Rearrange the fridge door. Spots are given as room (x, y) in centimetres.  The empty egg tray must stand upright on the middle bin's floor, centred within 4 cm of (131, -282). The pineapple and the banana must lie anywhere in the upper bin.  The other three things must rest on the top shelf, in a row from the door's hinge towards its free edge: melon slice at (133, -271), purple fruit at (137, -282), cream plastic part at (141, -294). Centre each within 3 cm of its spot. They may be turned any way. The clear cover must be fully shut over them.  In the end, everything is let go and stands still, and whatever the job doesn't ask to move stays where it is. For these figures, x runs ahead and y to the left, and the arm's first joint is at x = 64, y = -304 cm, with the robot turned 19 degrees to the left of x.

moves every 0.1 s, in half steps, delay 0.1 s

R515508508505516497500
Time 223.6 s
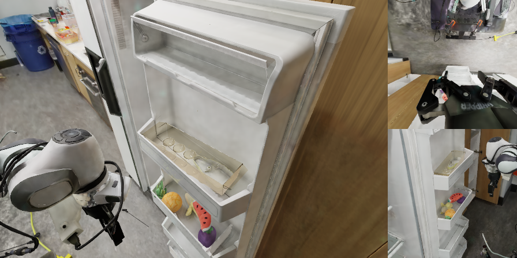C541 R434661323500599486431510572088e344571258

R528514515510532497500
R543522520513544495500
R548526522516552496500
R552528525516554496494
R553526527518556495494
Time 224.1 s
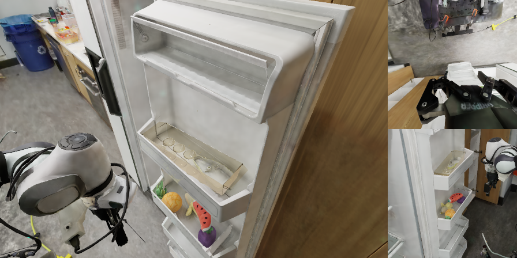C541 R440664325501600491447508584087e346570259

R553524528518556495494
R553522528518558495500
R553522528516558496500
R553522528517558498500
R556522529517556498500
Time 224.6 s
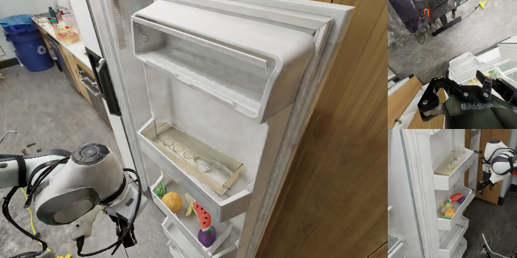C541 R448669330504600501478500598081e351570263

R559522530517556498500
R562524531516556496494
R562524533516558496494
R563526534517558498493
R564528536518558500500
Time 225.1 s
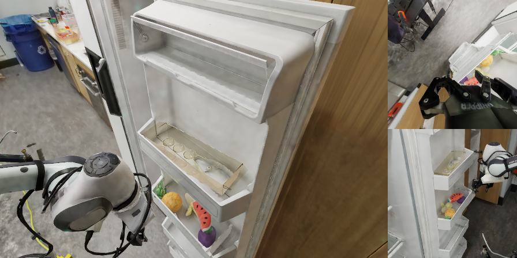C541 R458673334509599508512491599075e357571266

R567532537518556500500
R572534537518556500500
R572538537518554500500
R570542538518552500500
R570548538519550497494
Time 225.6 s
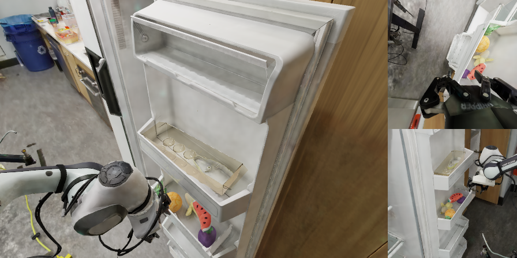C541 R469680340515598515543480588073e365573271

R570552538520550494494
R566554535522546491494
R562556535524544490500
R554552533524540485500
R543548529525538482500
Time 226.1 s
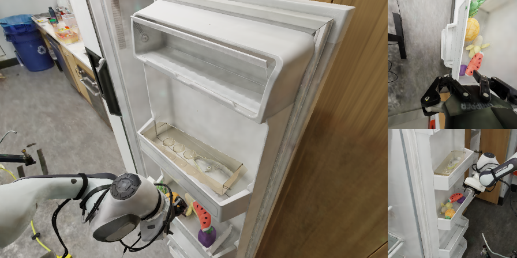C541 R481689345526594521564467569066e374576277

R530538527524536481500
R522528525523536479500
R515512519523534479500
R508502519523534479500
R503494519518532483500
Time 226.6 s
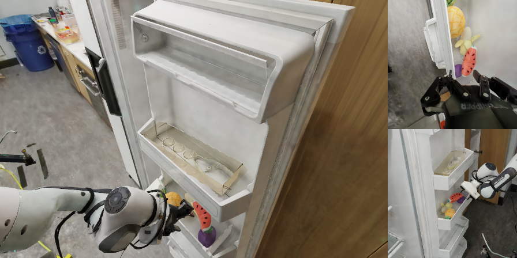C541 R487695350544586527571448548066e379580283

R502490521515530485500
R506492528512528489500
R510498531509524491500
R515504528505520493500
R519502519503514494500
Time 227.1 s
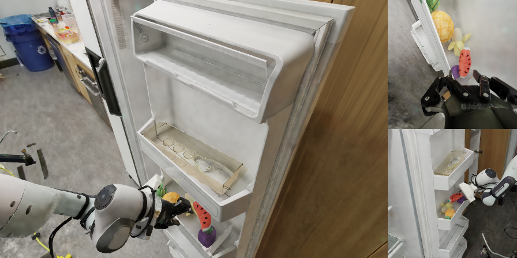C541 R487695355554580525574440531066e374581293

R525500516503512496500
R525500514503512496500
R525500516503514496500
R521502518503514496500
R518504522501512497500
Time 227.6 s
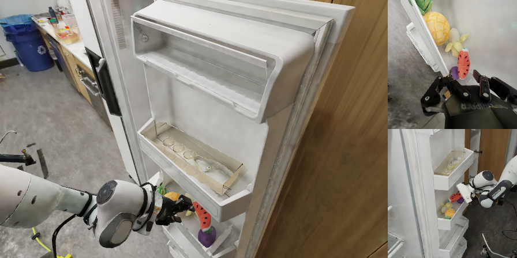C541 R489695357557579522574438526066e373584299

R516504517502510499500
R515500508502508499500
R514498501500508500500
R512496501500506500500
R510496502
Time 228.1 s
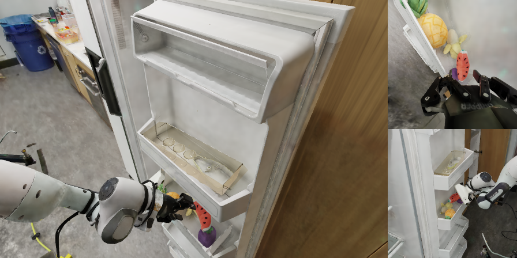C541 R490696359559578521574437524066e372586302

R508498502
R505500502
R504502500
hold
hold
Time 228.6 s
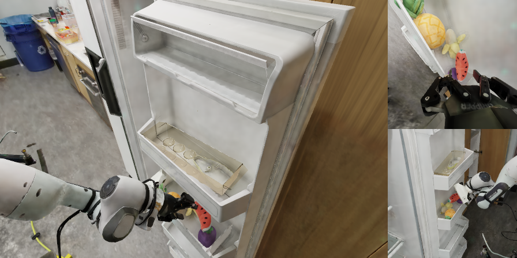C541 R491696359559578520575437523066e372586303

hold
hold
hold
R505500497507496501500
R511502494514492501500
R517500493522488502500
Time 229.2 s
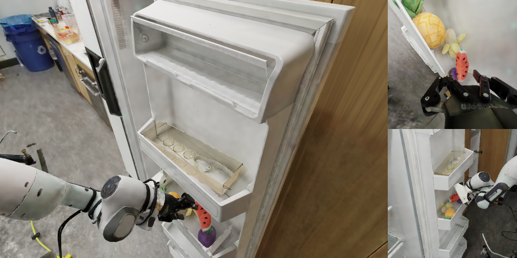C541 R491697359559578520575438522066e373586302

R522490491525484500500
R520488494514484501500
R517488502504486503500
R523494517490488512500
R528504531480490522500
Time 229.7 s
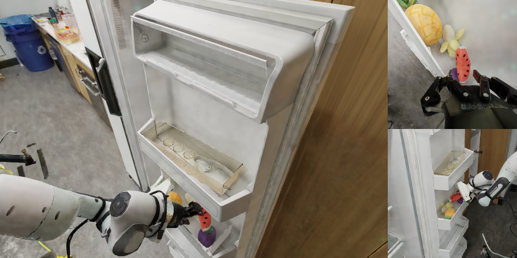C541 R496701357554579529578440518066e385587294

R533506532482490517500
R541510526488490507500
R537522519494490501500
R533532514496492500500
R530532514496492497500
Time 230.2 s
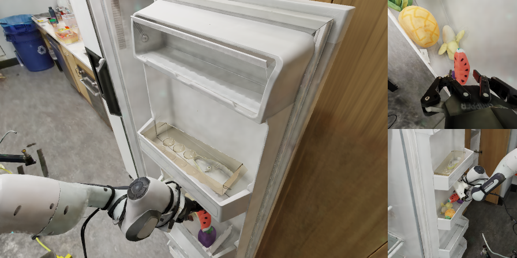C541 R500703361546586523583449523066e389589294

R526524515498492496500
R521514514498492496500
R518510513500492496500
R517508511501492497500
R515506510501492497500
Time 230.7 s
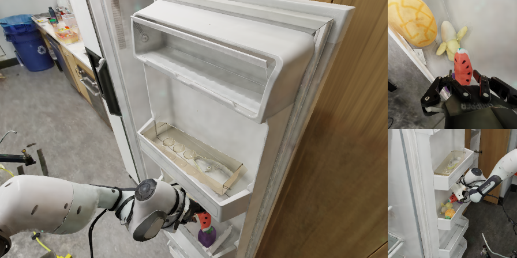C541 R503708362546586522583450524066e393593296

R514506509501492497500
R514504509500492496500
R512504510500492496500
R510502511500492496500
R509500509500494496500
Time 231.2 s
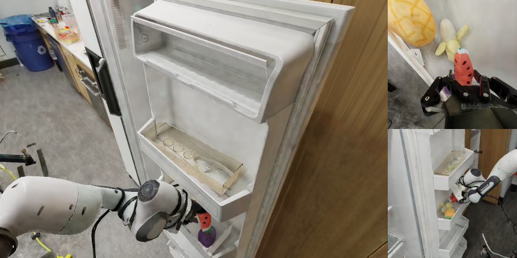C541 R505710362545586522583450524066e395595297

R508496507501494497500
R506494506501494497460
R506492506501494497460
R505492504501494497460
R503494505501494497460
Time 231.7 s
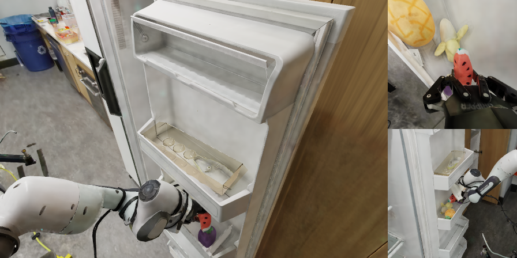C541 R505710363546586522583450524049e395595297

R502494504501494497460
R502496504501494497462
R502496504501496497462
R501496502501496497462
R501496502
